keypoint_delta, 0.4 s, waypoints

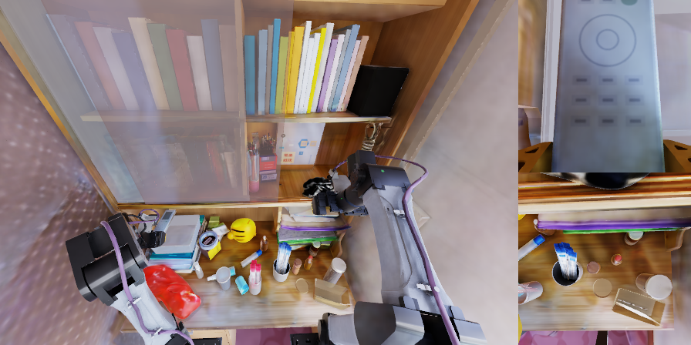R 253 412 385, -3 88 47, 100 2 3, 93. L -448 675 445, -1 79 61, 100 -1 3, 51. Camera 896, 1 57 82, 100 -2 0

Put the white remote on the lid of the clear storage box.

R500500500 L500531499458500499542499502
